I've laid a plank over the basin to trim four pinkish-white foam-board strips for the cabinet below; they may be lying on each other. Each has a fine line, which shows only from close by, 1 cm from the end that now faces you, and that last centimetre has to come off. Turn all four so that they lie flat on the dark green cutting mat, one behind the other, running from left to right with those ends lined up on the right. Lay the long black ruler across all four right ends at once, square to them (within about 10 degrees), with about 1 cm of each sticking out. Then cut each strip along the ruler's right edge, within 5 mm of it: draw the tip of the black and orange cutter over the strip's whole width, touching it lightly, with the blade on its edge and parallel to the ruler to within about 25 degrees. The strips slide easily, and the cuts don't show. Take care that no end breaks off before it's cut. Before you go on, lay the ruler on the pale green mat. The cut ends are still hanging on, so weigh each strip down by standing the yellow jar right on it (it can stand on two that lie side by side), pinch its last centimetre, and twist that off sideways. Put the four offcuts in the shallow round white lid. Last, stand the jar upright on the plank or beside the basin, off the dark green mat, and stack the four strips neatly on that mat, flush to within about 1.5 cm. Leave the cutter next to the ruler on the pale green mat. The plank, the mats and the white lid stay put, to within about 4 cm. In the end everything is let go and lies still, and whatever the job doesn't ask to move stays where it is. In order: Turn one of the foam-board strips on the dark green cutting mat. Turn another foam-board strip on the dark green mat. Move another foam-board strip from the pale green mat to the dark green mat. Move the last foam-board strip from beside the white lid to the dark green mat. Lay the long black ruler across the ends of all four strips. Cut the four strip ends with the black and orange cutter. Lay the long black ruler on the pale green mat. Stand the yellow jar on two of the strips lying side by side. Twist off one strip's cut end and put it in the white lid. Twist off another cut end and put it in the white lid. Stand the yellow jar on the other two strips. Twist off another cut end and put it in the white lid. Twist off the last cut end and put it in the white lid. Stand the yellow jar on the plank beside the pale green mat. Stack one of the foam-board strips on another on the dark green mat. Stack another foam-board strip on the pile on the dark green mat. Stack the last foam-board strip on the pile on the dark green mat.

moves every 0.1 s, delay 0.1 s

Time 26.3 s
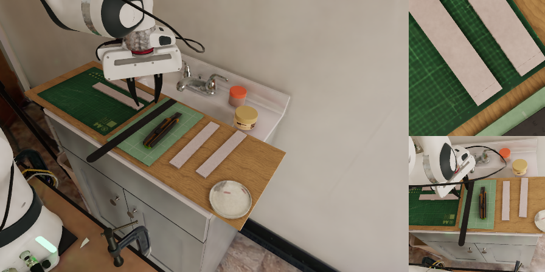C544 R472621401502600498597499525046e422484325

R552498455503543502500
R552498455503542501500
R552498457503541501500
R551498459503540501500
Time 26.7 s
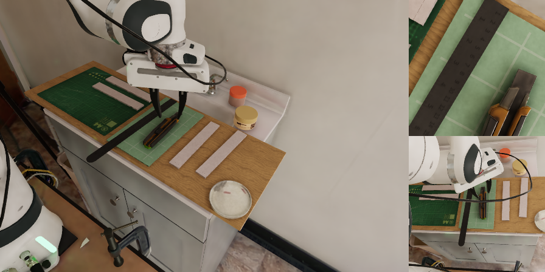C544 R490621387501600498598498481046e424484323

R543498469502533501500
R536499477502527501500
R526501488502519502500
R519503494501513502500
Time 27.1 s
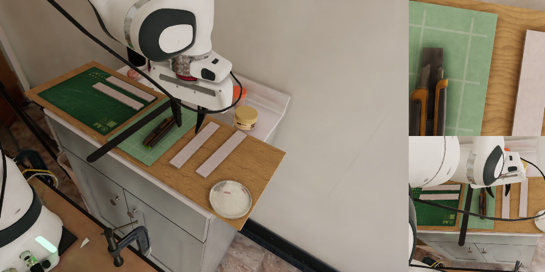C544 R501619377502600499588498452046e425484322

R513505498501509502500
R511506501501506502500
R509507502501504502500
R508507503501503502500
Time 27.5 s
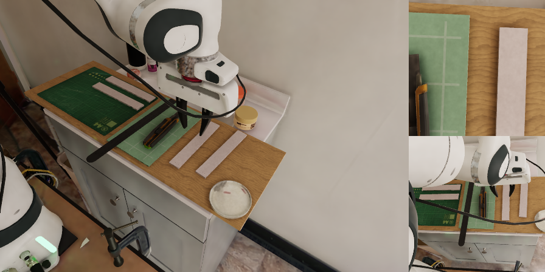C544 R503619376502600499585498447046e426484321

R508507503501502502500
R507507503501501502500
R507507503
R506506503
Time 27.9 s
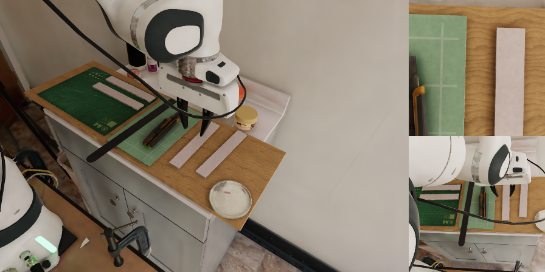C544 R503619376502600499584498446046e426485322

R504505503
R502503503
R500501503
hold
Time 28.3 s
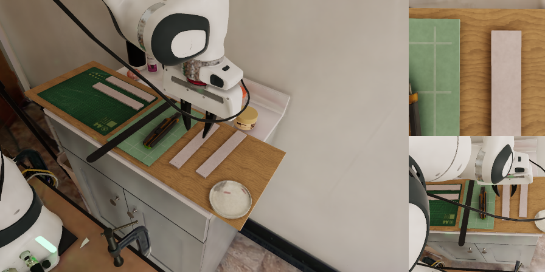C544 R505621376500600499583499444046e429485324

R499498501
R499498500
R499498500
R499498500
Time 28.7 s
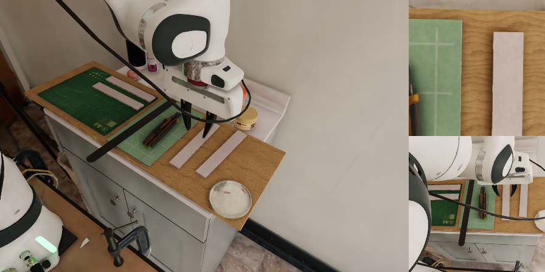C544 R505621376500600499584500445046e429485324

R499498500
R499498500
R499498500
R498498500
R498498499
R498506499
R498514499
R498521499
R497527499
R498528499
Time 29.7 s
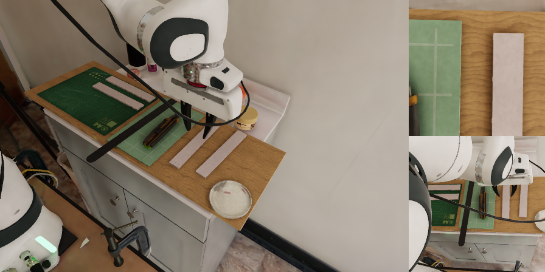C544 R505623376501600501584499446046e430485325

R500527500
R501524500
R501521501
R501517501
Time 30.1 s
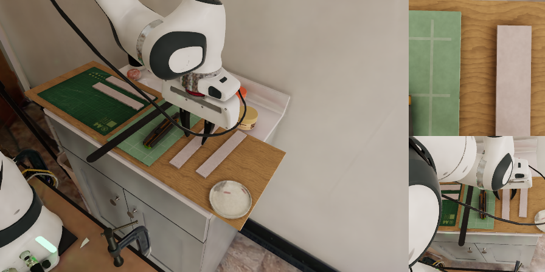C544 R504628376501600501584500446046e433486327

R500515501
R500512501
R500510501
R500509501
